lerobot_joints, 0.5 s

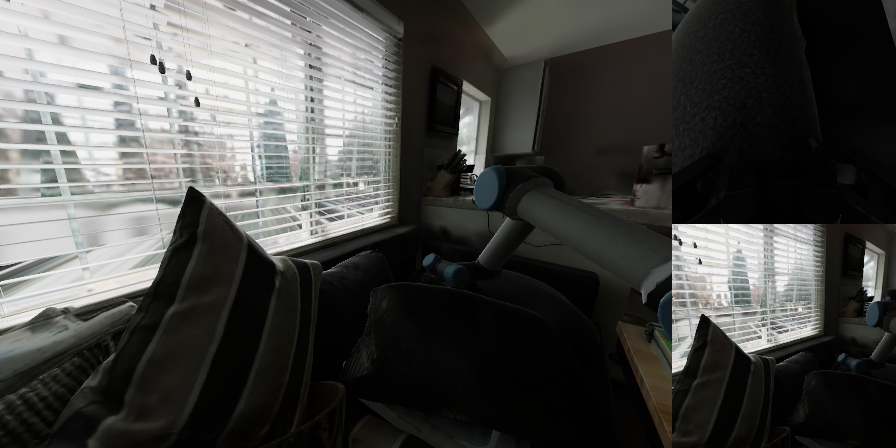R joints -221 -19 77 -139 -138 158, 481 -481 260, -57 -50 -65, 4 78 -62, 33. Camera 305 622 826, 66 -72 -21, -74 -67 -3
{"j1.pos": -220.7, "j2.pos": -19.0, "j3.pos": 77.4, "j4.pos": -139.4, "j5.pos": -138.4, "j6.pos": 158.0, "grip.pos": 39}

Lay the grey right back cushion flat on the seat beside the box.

{"j1.pos": -220.8, "j2.pos": -18.8, "j3.pos": 77.3, "j4.pos": -138.7, "j5.pos": -137.8, "j6.pos": 158.1, "grip.pos": 75}
